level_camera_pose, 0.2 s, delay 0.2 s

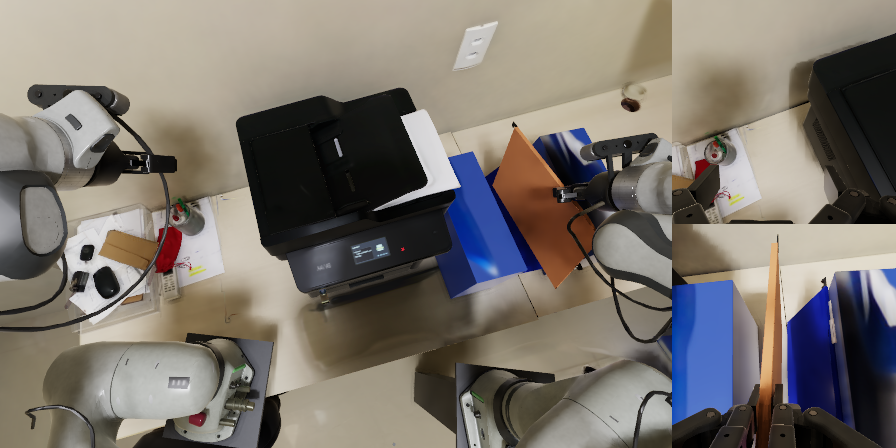R 466 722 339, -10 89 44, 99 3 16, 13. L -361 527 322, 8 88 48, 99 -3 -11, 88. Camera 1114, -5 93 35, 100 5 0
R617680335490589544599503516013 L410632330508588548599497489088

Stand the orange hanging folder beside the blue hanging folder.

R619681337485588545598510515000
